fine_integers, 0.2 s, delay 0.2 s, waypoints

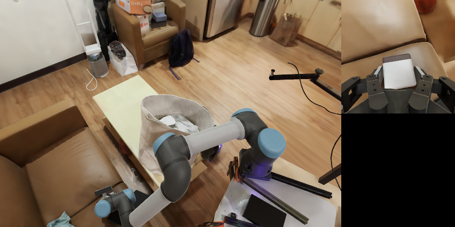R 779 219 -273, 23 -41 -88, -85 -53 3, 53. Camera 347 519 1032, 11 -61 -79, -98 -18 0
77853,21911,-27341,24655,-13652,6012,5320

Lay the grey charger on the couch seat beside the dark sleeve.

78521,22132,-27744,24663,-13485,6120,1351
